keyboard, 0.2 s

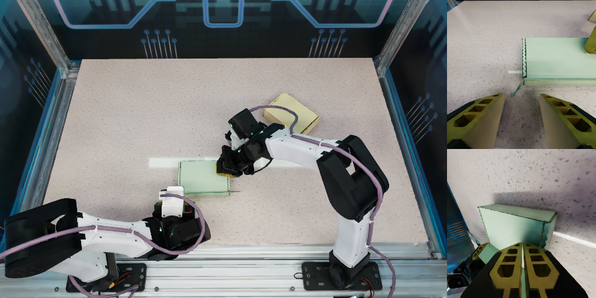R -4 898 446, -57 82 -2, 82 57 3, 0. L -129 914 352, -1 58 82, 100 0 2, 52. Camera 951, 0 86 50, 100 0 0

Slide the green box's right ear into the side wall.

L> a1 w1 x6
